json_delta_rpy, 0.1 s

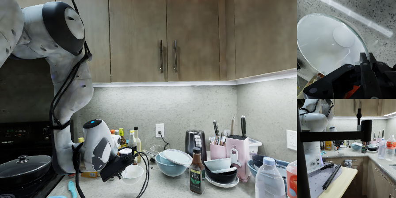R 591 102 103, 54 3 -84, -67 62 -41, 6. Camera -2 -307 477, 92 39 0, 39 -92 -2

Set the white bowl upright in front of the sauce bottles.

{"arm": {"position": {"x": 0.9, "y": 6.3, "z": -3.2}, "grip": 0.00}}
